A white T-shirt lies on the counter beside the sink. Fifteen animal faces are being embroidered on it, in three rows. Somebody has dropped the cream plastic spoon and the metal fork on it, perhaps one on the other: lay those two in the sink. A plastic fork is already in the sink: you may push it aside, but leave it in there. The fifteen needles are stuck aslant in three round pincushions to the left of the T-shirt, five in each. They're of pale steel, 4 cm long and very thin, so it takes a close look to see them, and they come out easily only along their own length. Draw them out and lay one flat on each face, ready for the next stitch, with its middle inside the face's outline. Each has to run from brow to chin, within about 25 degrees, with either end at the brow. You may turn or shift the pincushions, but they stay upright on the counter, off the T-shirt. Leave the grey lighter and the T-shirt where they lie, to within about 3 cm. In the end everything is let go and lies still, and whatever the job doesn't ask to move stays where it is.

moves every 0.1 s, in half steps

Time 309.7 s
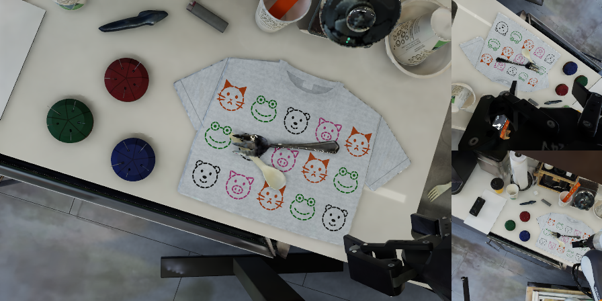C582 R560622229484598510404486477088e579547103

R499516506500512500500
R499532512498524498500
R498552522498540496500
R497566528498550496500
R499574532498554496500
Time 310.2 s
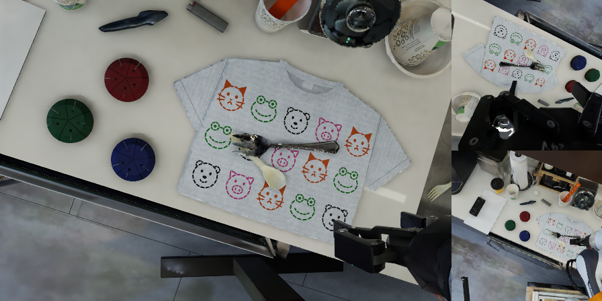C582 R560629231487599511401487495088e577545105

R499576534496558496500
R499576534496558496500
R499574536496560496500
R499574536496560498500
R499574536496560498500
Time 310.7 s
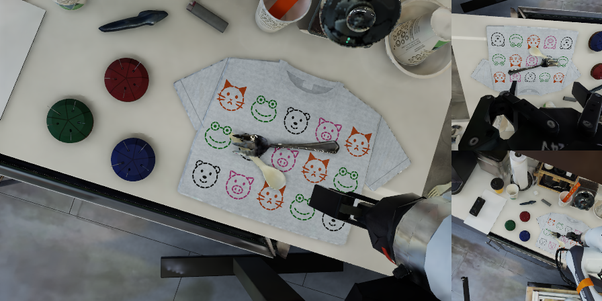C582 R559643236494599511405491531088e571542115

R499576536496560498500
R497576536496560500500
R497576536496560500500
R497576536496560500500
R497576536496560500500
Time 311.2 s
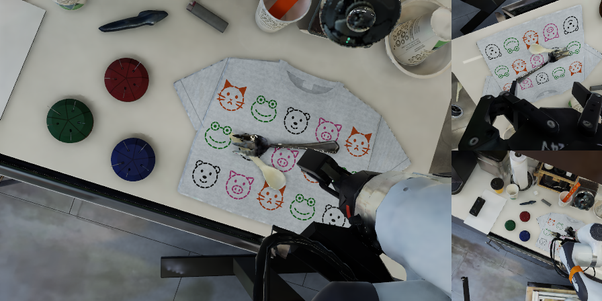C582 R559658241499600509423494564088e567539129

R497576538494558499500
R498574542494558501500
R498574546494558499500
R498574546494558501500
R496576546496558502500
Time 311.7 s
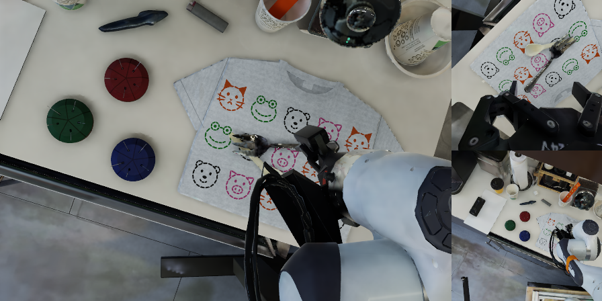C582 R559671245502600505451496587088e566538146

R496576546496558502500
R496574546496556502500
R495556538496542502500
R495548536498536504500
R495540534498532502500
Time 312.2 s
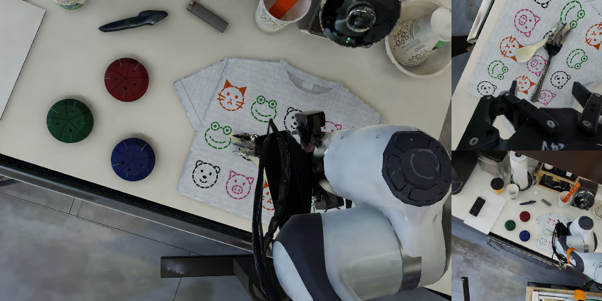C582 R558683249501600501479499598088e570540161

R497536532500530502500
R497532528500526502500
R500524524500520500500
R502520522500516500500
R502518522502516500500
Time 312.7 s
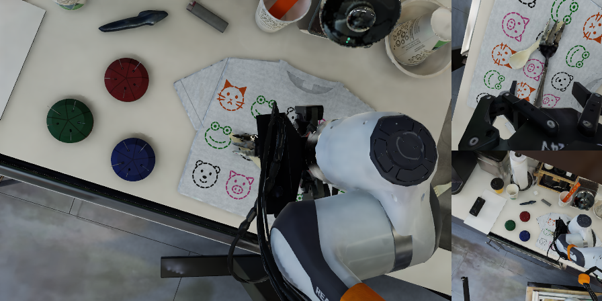C582 R557688252500600499493501600088e572543169

R502518522502516500500
R502518520502516500500
R502520520500516500500
R502514518502512500500
R501510516502508500500
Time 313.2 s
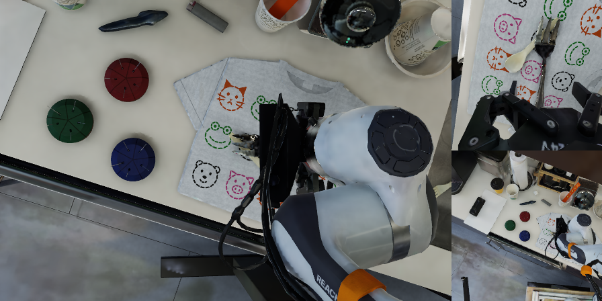C582 R558691253500600499501501600088e573544172

R501504514
R501500512
R501498512
R501498512
R499500510
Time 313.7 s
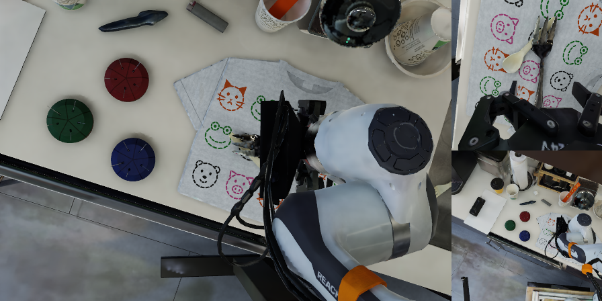C582 R558691254500600499502501600088e574544173

R499502506
hold
hold
hold
hold
hold
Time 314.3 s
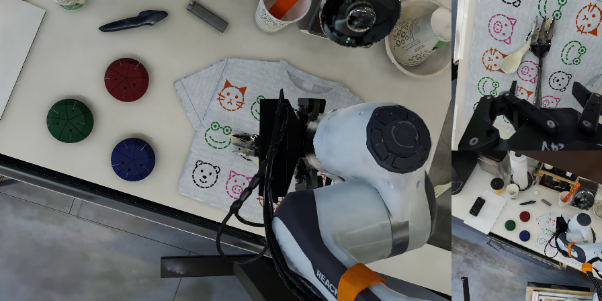C582 R558692255500600500503500600088e574545174

R498520500500500500460
R498538502500500500460
R498540500500500500460
R496546500498500500460
R498544502498500500460
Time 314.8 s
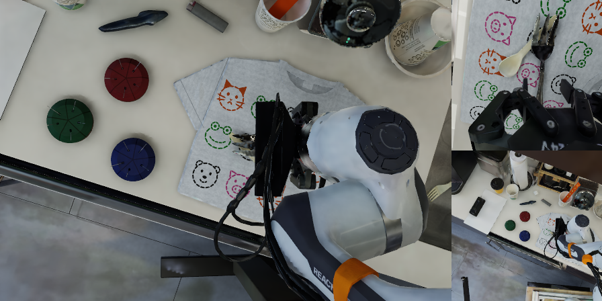C582 R558697254500600500502500600057e574547178

R498540504500500500468
R498534504500500502478
R498528504500500502487
R498524504
R500518504
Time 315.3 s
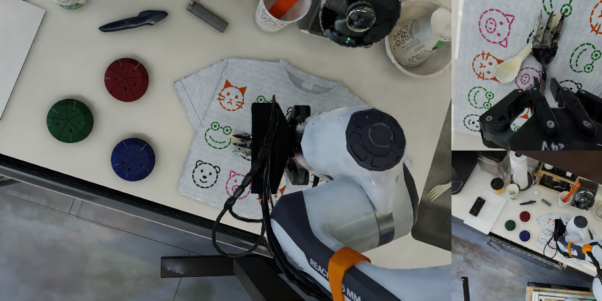C582 R557704255500600500502500600025e575550184

R498516502
R500516502
R500516502
R500510502
R500506502
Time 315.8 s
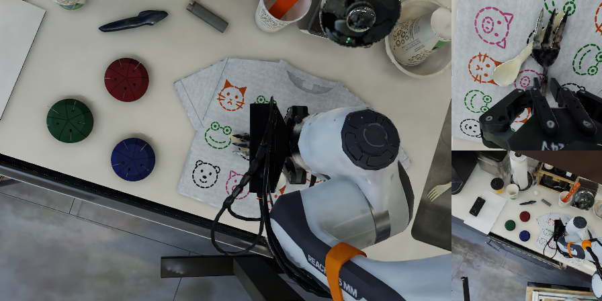C582 R557706255500600499502501600025e575551186

hold
hold
hold
hold
R500500500500500500475
R500500500500500500475
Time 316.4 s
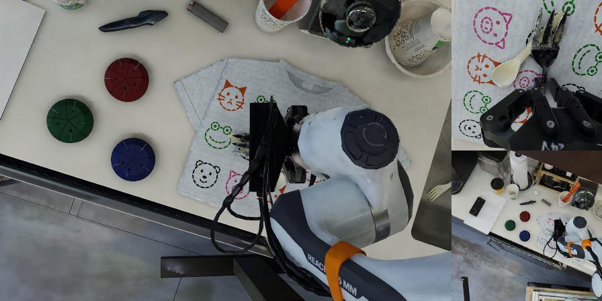C582 R557706255500600500502500600017e575552186

R500500500500500500478
R500500500500500500488
R500500500500500500491
R500500500500500500491
R500482500500500500491
R500464500
R500424498
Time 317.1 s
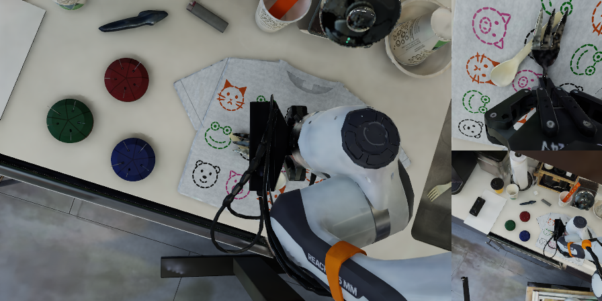C582 R557705256500600500503500600009e575551185

R501388494
R503392488
R507410485
R508444477
R508472473
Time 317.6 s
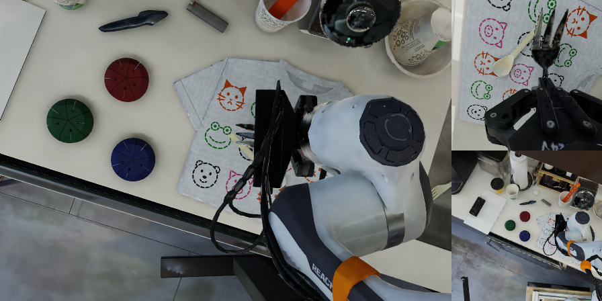C582 R556692258500600502504498600009e573545176

R509488471494498499491
R508492475494498501491
R506492476494498501491
R506490478
R506490482
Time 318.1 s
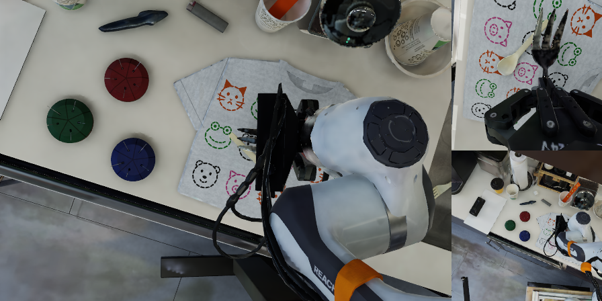C582 R557691256500600500504500600009e573545174

R503490488
R503492492
R500496496
hold
hold
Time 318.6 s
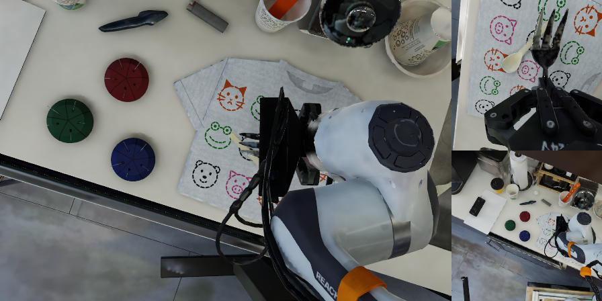C582 R557690255500600499503501600009e573544172

hold
R500502502
R500502504
R500502504
R500502504
R500502504
R500502504
R520502502500496500491
R540502500500494500491
R568502498500490500491
R587502496500490500491
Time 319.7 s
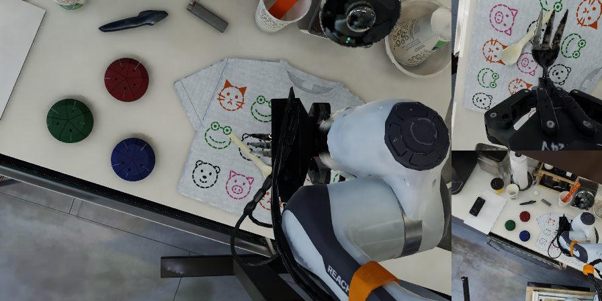C582 R563690255500600499499501600009e574544172

R597502493502488500491
R597500491502486498491
R597498491502486498491
R593496490502486498491
R593496490504486500491
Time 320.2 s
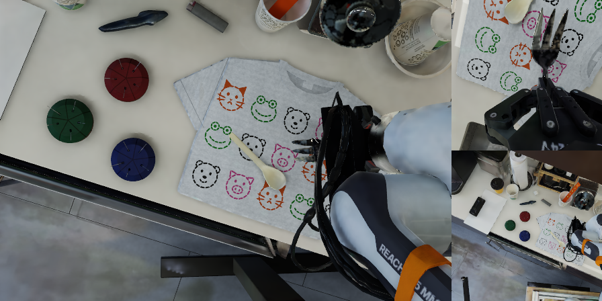C582 R580691254500600498492502600009e578544172

R593496490504486500491
R593494492504486498491
R595494494504486498491
R595494496504486498491
R594494500504486498491
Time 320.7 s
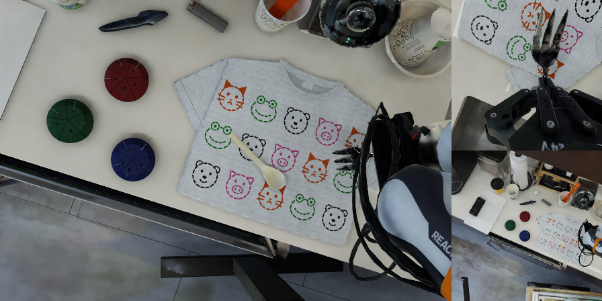C582 R601690251500600498483502599009e583544171

R596496503504486498491
R596498503502486500491
R596502503502486500491
R596506503500486500491
R596508503500486500491
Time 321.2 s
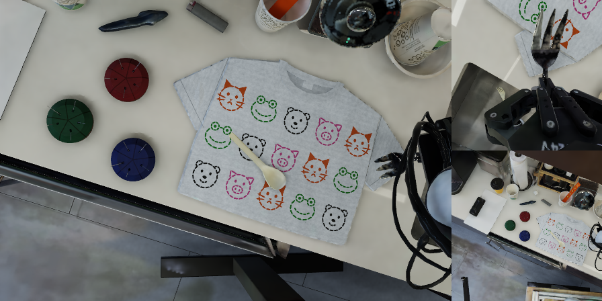C582 R619689250501600500475500597009e587544170

R596508505498486500491
R596508505498486502491
R598508505498486502491
R598510505498486502491
R598510505498486500491
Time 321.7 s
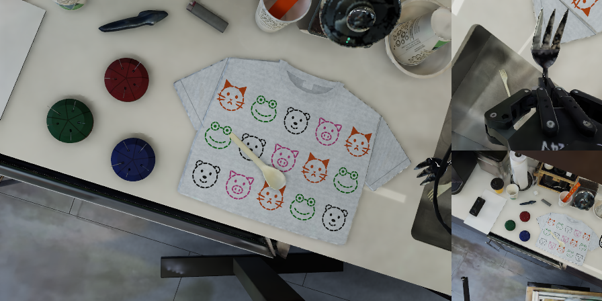C582 R637689249501600500466500594009e593547172

R598512505498486500491
R598512505498484500491
R600518503498484502491
R600524503498486502491
R600528505498486502491
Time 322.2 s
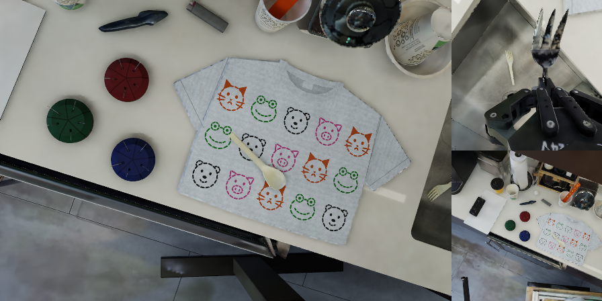C582 R655690248501600500458500591009e600550175

R594544504498488500491
R590558506498488500491
R584568508498488500491
R572582508500490500491
R561594512500492500491
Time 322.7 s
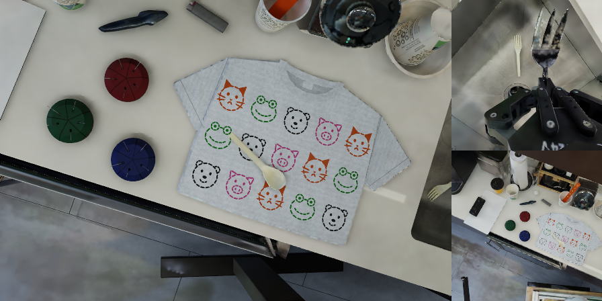C582 R669699246499600499452500588009e610558180

R555600513502494498491
R543606516502494498491
R533610515
R525610514
R521612514
